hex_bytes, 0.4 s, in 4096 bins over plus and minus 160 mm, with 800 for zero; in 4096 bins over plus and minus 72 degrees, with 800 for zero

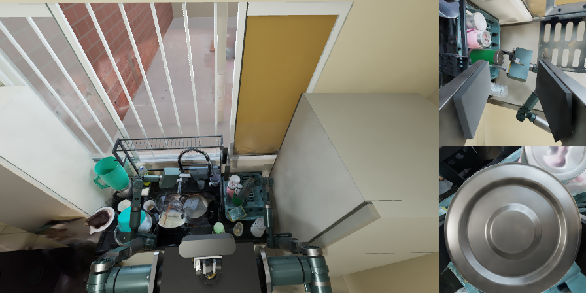R 154 1213 597, -32 92 20, 51 0 86, 73. L -194 979 581, 87 41 28, 41 -91 5, 34. Camera 1544, 1 76 65, 100 -1 0

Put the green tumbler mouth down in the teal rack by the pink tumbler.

7A37F58E18008008009C08008008008008008008FD
